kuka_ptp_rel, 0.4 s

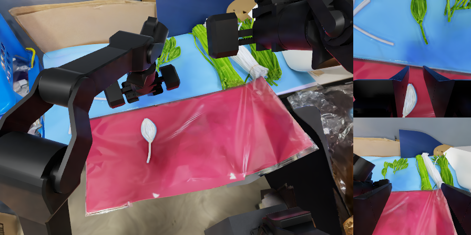R joints 0 69 74 -45 -1 0, 348 -198 305, 76 1 -65, 1 -100 0, 86. L joints -29 121 93 -46 -12 -37, 423 11 67, 32 6 -95, 18 -98 0, 24. Camera 37 5 581, 49 -12 -86, -22 -98 1

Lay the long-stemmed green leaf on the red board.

L: PTP_REL {A1 1.77, A2 19.03, A3 30.15, A4 -10.89, A5 -4.95, A6 -9.01}
L: GRIP(23.7)
